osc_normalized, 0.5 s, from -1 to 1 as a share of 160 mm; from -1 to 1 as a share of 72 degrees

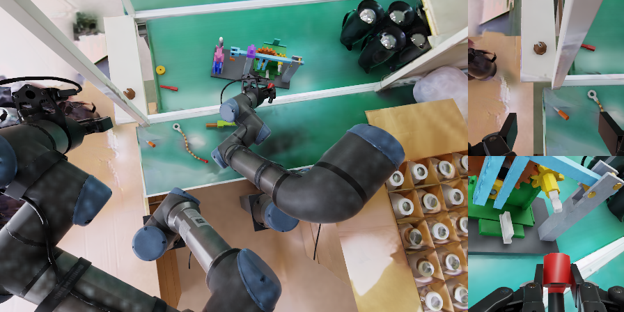R 526 -324 114, 44 -72 -54, -45 -70 56, 27. L 373 281 409, 47 -2 -88, -1 -100 2, 78. Camera 140 -14 994, 13 -11 -99, -18 -98 8

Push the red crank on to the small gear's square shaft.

[0.220, -0.252, 0.004, -0.048, 0.066, 0.154, 1.00, 0.000, 0.000, 0.000, 0.000, 0.000, 0.000, -0.77]
